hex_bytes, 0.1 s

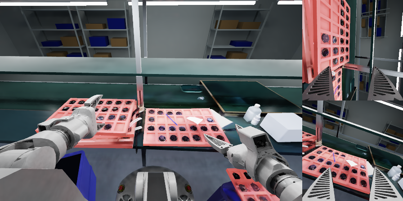R 286 381 344, 1 37 93, 95 -30 11, 119. L -216 327 417, 2 37 93, -1 -93 37, 119. Base. Camera 602, 0 55 83, 100 0 0

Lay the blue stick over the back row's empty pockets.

80080080080080080003F800800800800800800025840809800
